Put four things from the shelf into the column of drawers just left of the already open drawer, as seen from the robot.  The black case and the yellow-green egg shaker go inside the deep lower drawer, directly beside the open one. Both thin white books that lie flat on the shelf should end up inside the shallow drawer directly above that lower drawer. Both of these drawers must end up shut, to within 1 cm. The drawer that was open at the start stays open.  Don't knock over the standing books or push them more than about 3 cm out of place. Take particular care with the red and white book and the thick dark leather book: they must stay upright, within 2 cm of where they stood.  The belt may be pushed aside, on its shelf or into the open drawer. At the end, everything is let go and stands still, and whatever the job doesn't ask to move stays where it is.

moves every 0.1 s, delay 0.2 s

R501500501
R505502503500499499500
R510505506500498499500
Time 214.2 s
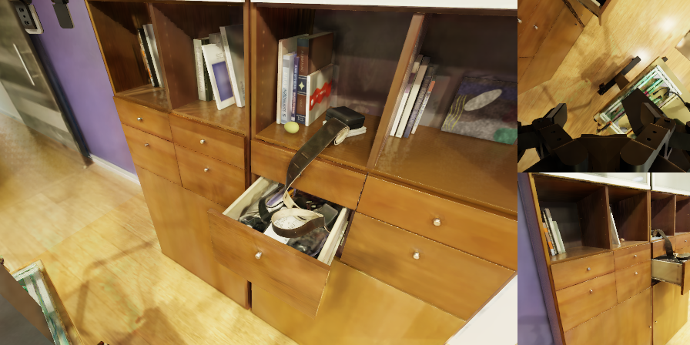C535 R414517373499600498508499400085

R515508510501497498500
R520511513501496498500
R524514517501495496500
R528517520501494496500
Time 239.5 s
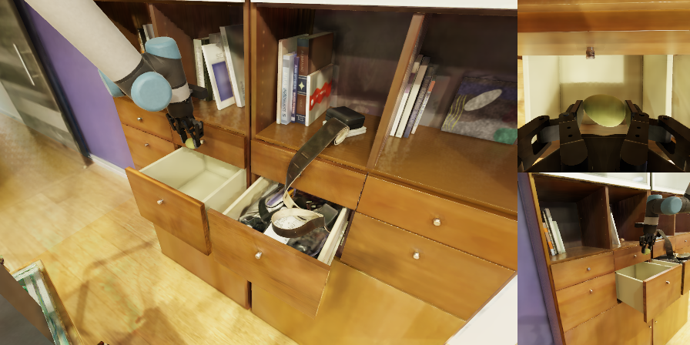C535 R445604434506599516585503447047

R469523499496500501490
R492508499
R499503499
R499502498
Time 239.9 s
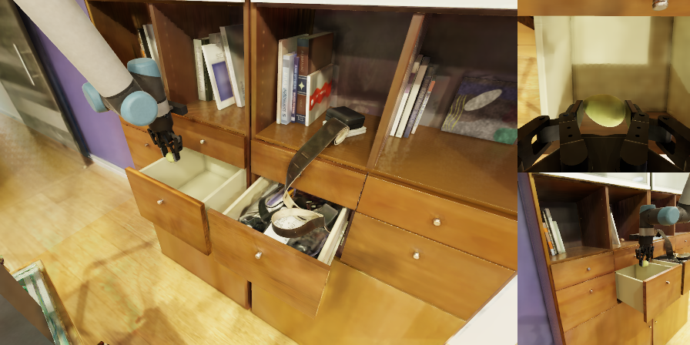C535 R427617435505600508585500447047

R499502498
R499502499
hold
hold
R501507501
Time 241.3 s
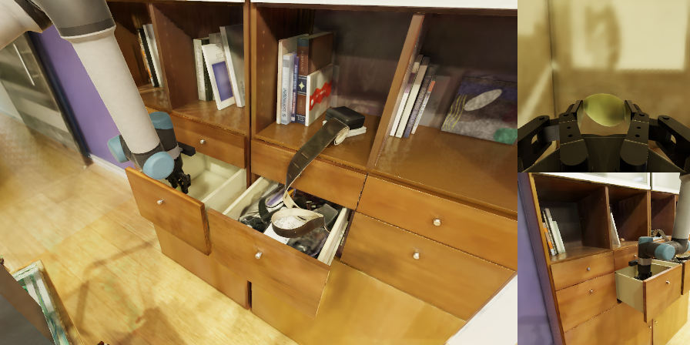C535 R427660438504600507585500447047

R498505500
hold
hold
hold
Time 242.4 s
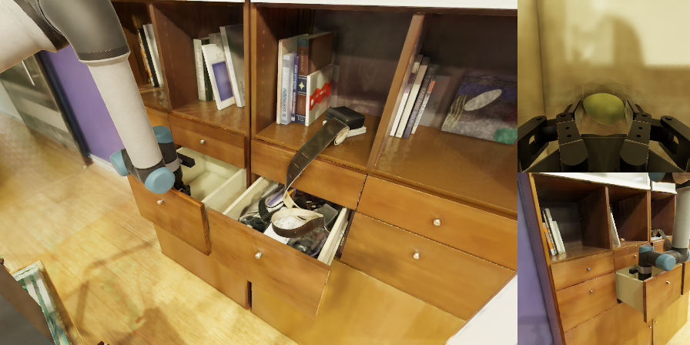C535 R425668438504600507585500447057

hold
hold
hold
hold
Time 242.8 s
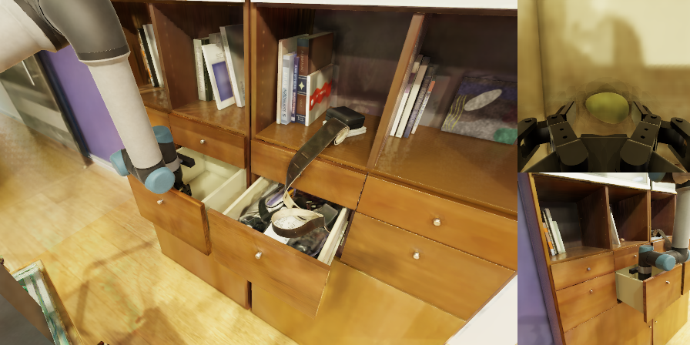C535 R425668438504600507585500447065

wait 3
R500488499
R500477499
R500458500
R502448501
R502437502
R502434502
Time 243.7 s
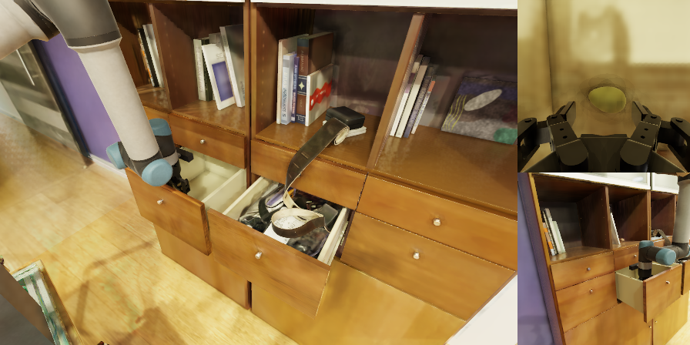C535 R425659437504600507585500447065

R502433502
R501433501
R504434500
R506433499
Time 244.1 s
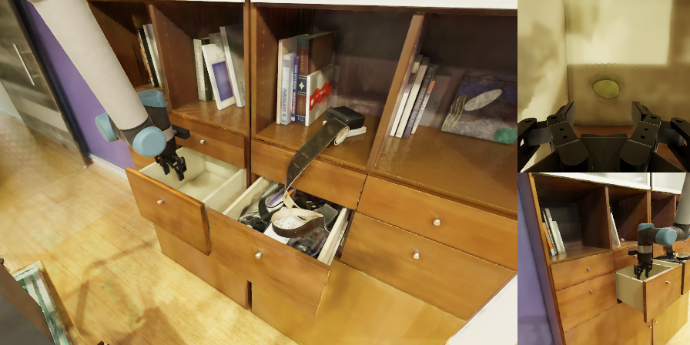C535 R425634437504600507585500447065

R519439495503500498500
R530444491506500497500
R543454485508500496500
R549459483509500496500
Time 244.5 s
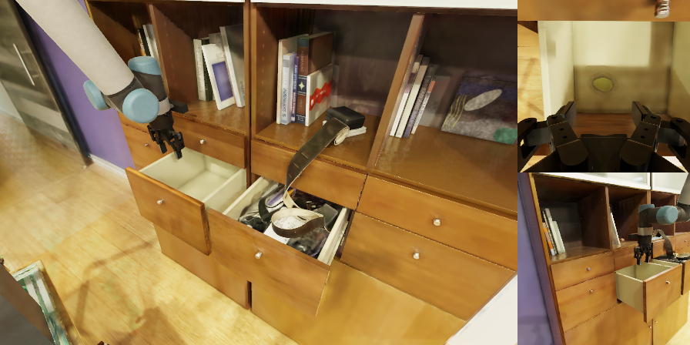C535 R429614436505599509585500447065

R553464482509500496500
R553464482509500496500
R553464482509500496500
R554463482509501495500
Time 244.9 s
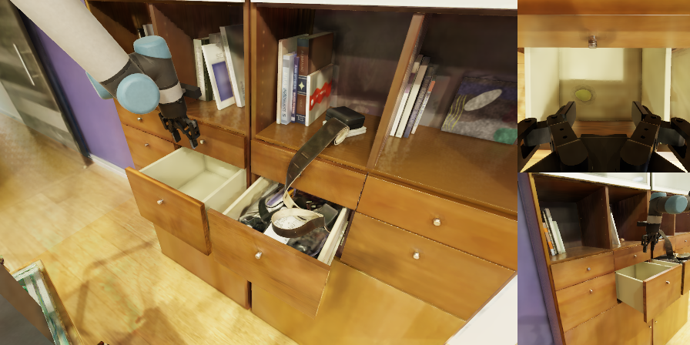C535 R446600430510598519585502447065

R554463482509501495500
R554463482509500495500
R554463482509500496500
R554462482509500496500
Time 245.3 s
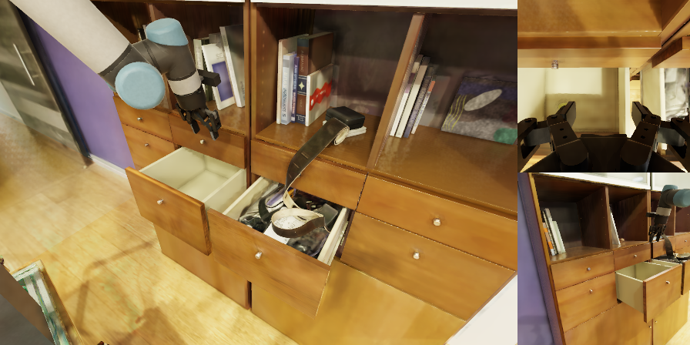C535 R464588422515595529585503447065

R535474489506500497500
R516487495503500498500
R502496500
R501497499
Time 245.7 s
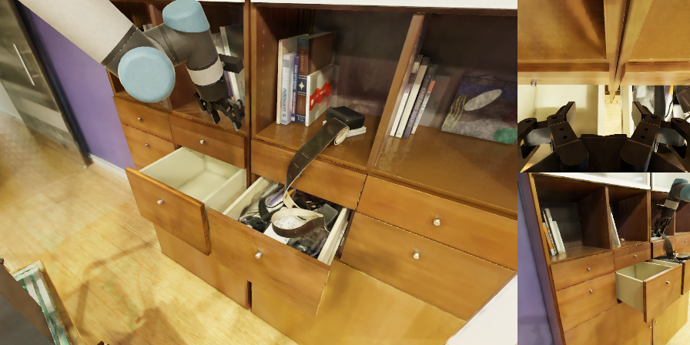C535 R480578417518591537585504448065

R501497499
R501497500
R501497500
R501498500
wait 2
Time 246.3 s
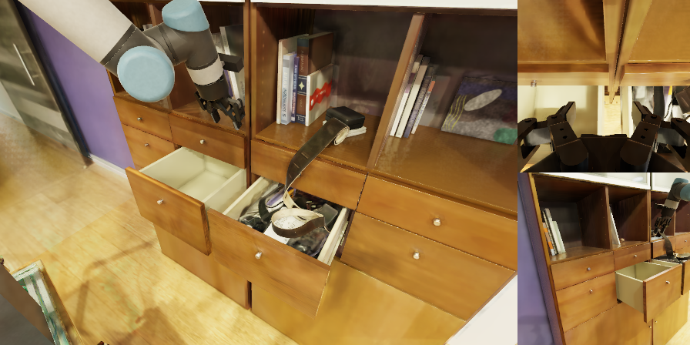C535 R480578417519591538585504448065

hold
R513499501502501499500
R546497502507504496500
R590496499513507492500
R626497489518510488500
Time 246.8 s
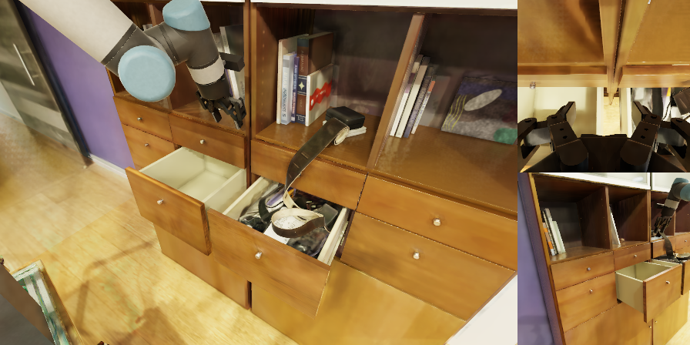C535 R483577417520590539585504447065

R642500475520510485500
R639504459520510484500
R622507450518508484500
R593509450514506487500
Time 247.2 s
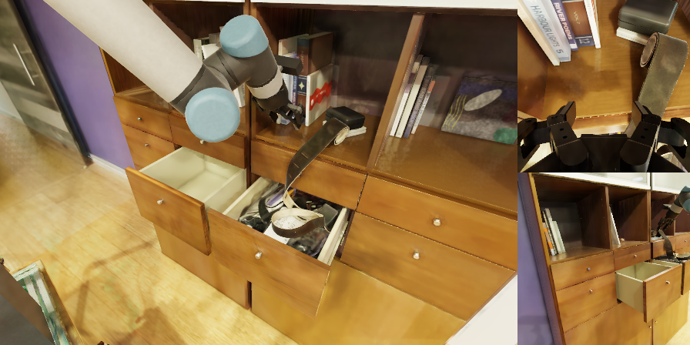C535 R527575411540574554579503438065

R557509464508504491500
R524508482503502497500
R505506495
R499505500
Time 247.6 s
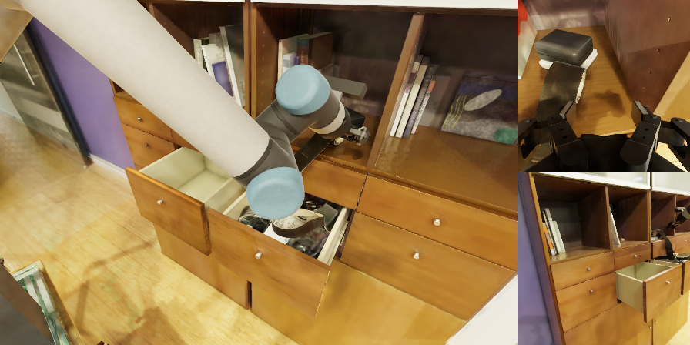C535 R558576394555558561574500433065

R499505500
R499505500
R499505500
R499503500
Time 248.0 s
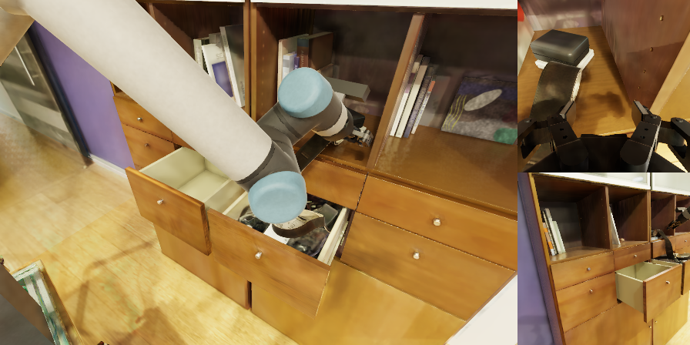C535 R559576394555557561574500433065

R500503500
R500502500
hold
hold
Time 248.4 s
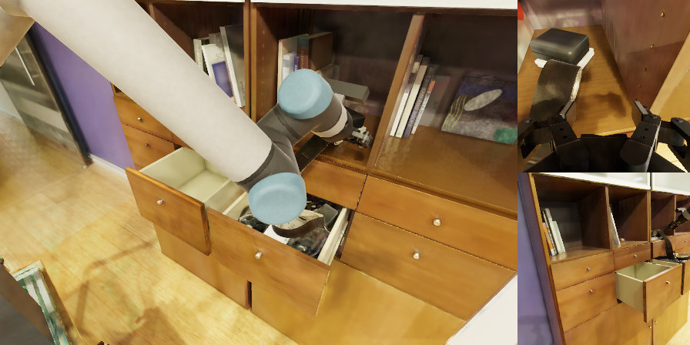C535 R559577394555558561574500433065

hold
R502501503500500500460
R503502506500500500460
R505503509500500500460
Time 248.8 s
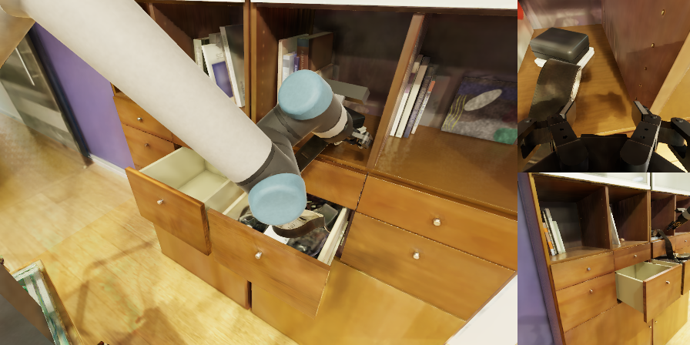C535 R559577394555558561574500433065

R505503510500500500460
R505503511500499500464
R504503510500499500476
R505504512500500500489
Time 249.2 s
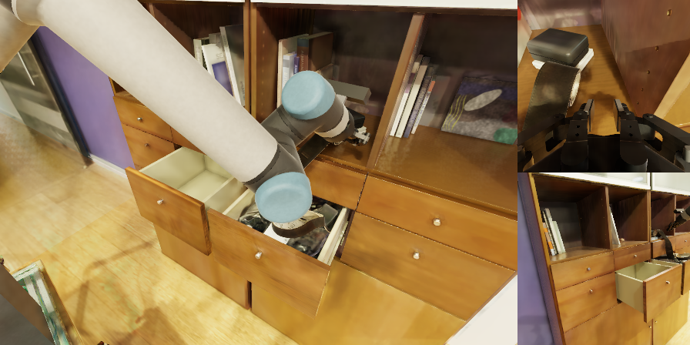C535 R561578396555558561574500433018

R507504515
R508504517
R508504516
R507504516
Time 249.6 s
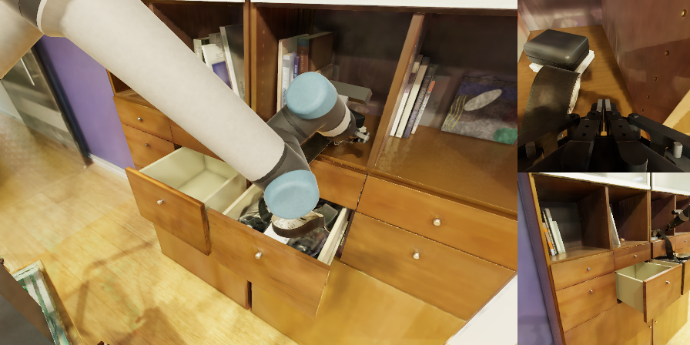C535 R563579400555558560574501433001

R506504514
R503503514
R500503513
R494502513
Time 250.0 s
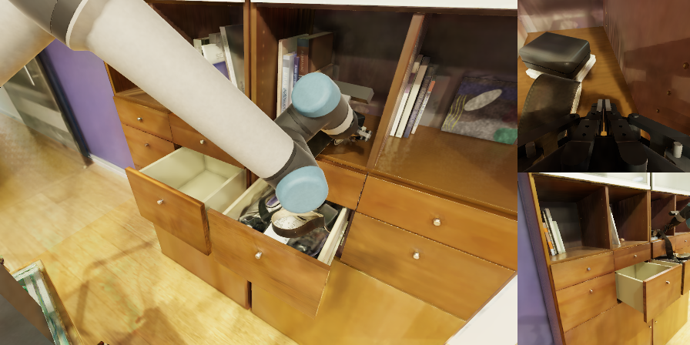C535 R566581404555558560574500433001

R489501512
R486500511
R485497511
R485495511
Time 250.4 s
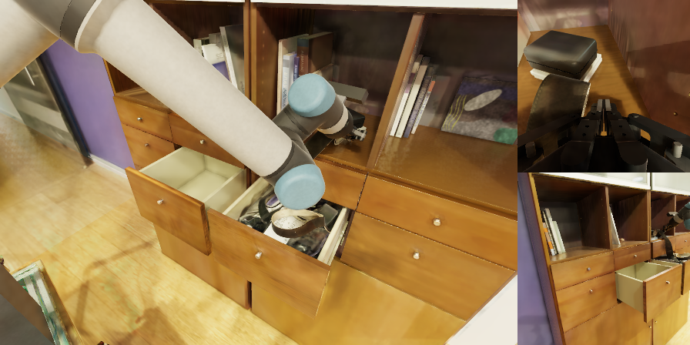C535 R564582408555558560574501433001

R485494511
R486494511
R489494509
R489494509
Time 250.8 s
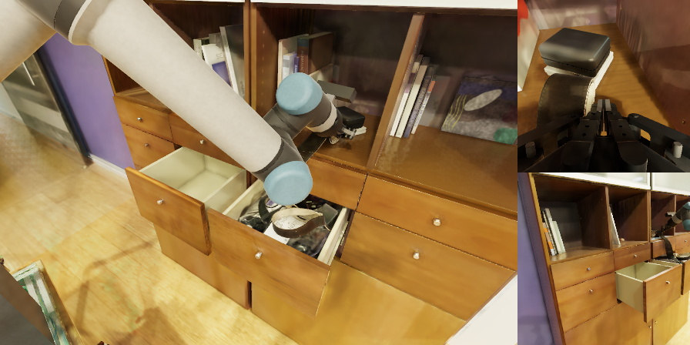C535 R559583411554558560574501433001

R488494510
R485494511
R485494511
R485494511
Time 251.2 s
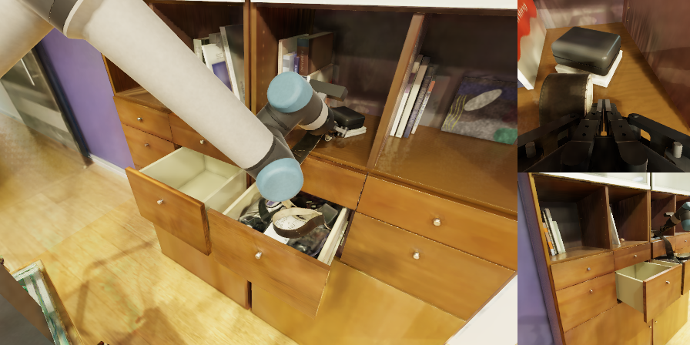C535 R554583414554558560574501432001

R485494511
R485494511
R488494509
R489494509
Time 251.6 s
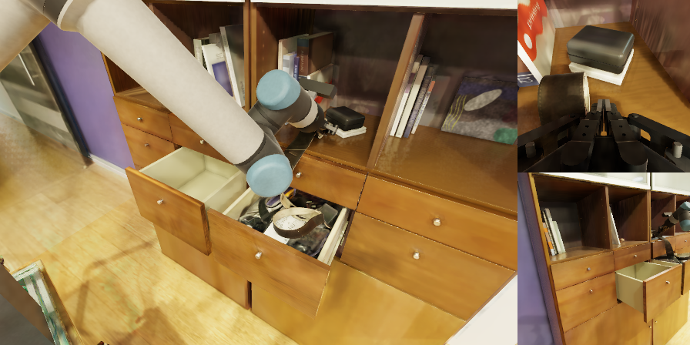C535 R549583417554558560574501432001

R488494510
R485494511
R485494511
R485494511
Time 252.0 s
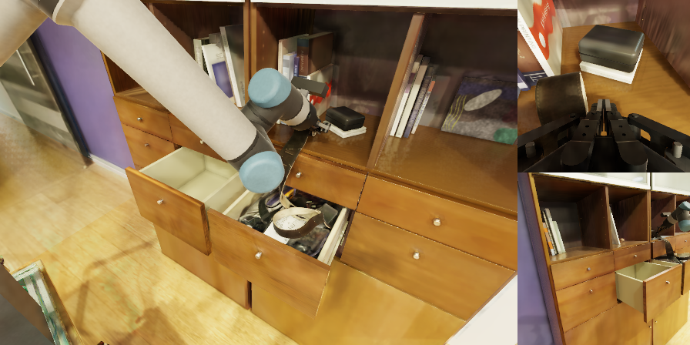C535 R545583420555558560574501432001

R485494511
R484494511
R488495509
R503486501
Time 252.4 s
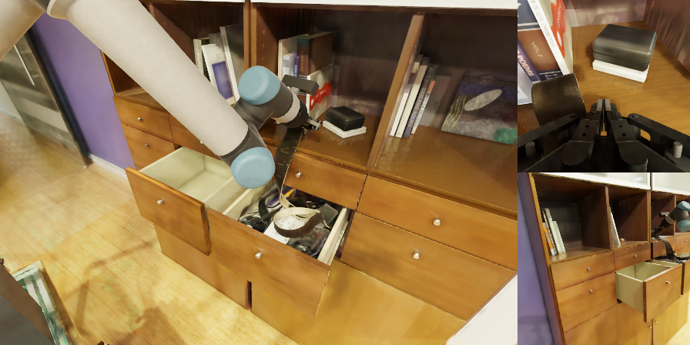C535 R540583423555558560574501432001

R518478493
R530466490
R535461492
R525470496
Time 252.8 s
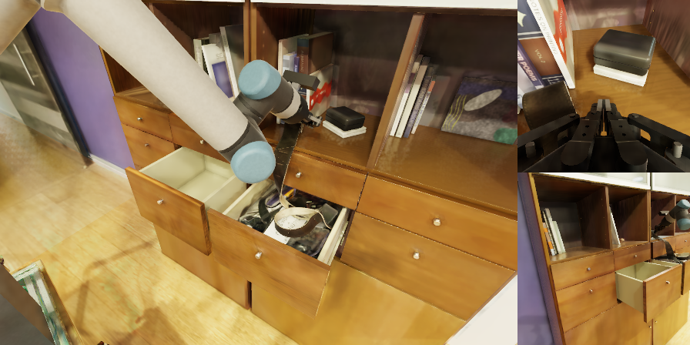C535 R542579422554558560574501433001

R511484498
R501494500
R501494500
R501493500
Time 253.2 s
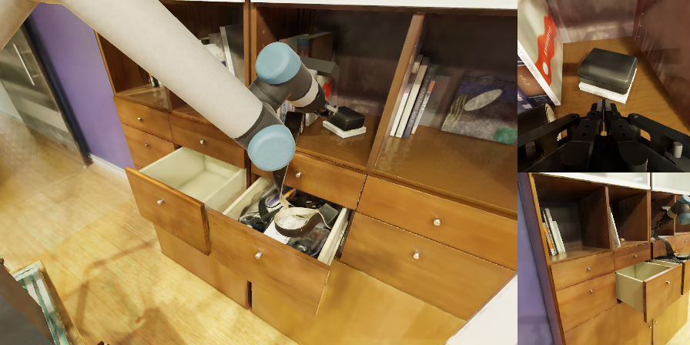C535 R549572421554558560574501433001

R501494500
R501495500
R501498500
hold
hold
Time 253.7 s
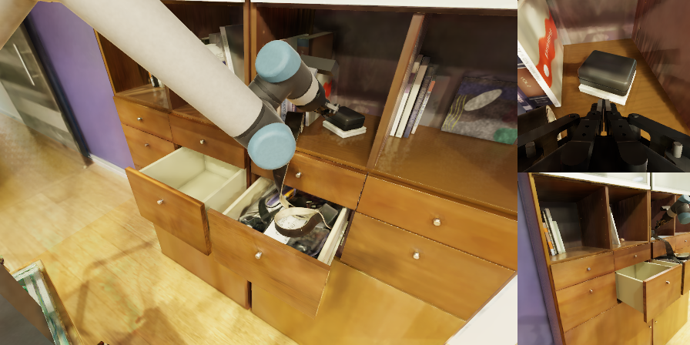C535 R549571421555558561574501433001

hold
R503499502
R513500507500501501499
R525502515500503502499
R535507524500506504499
R540508531501507505499
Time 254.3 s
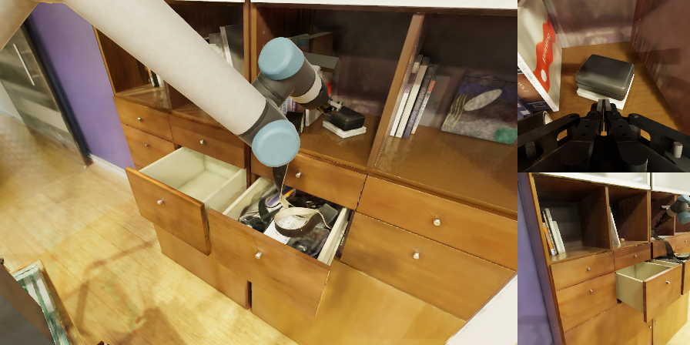C535 R553569422555558560573501432001

R543509535501508505499
R541509538501509505499
R537509539500509505499
R530508538501509506499
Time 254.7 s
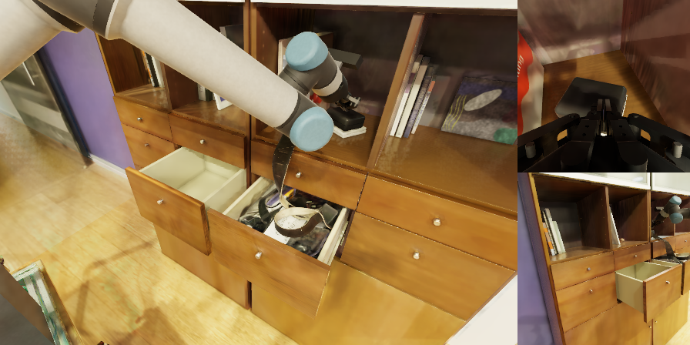C535 R568569432558559556567505426001

R523508535501508505499
R516507530501507504499
R510508523500505503499
R504509515500503503499
